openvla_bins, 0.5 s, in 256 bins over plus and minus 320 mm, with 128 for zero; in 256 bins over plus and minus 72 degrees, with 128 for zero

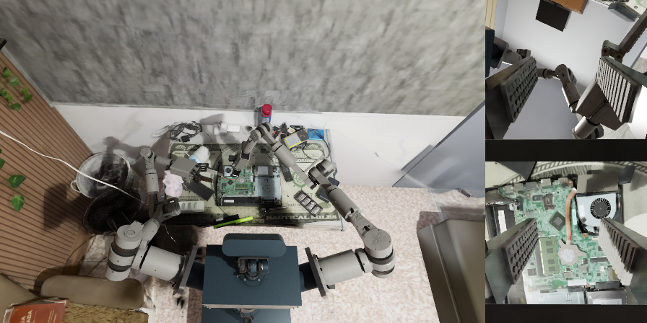R -46 43 1377, -31 47 83, 10 -85 52, 54. L -139 69 1272, 95 27 -18, 31 -56 77, 53. Camera 1341, 1 -51 -86

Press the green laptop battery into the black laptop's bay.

159 118 121 126 124 136 175 128 128 128 128 128 128 174
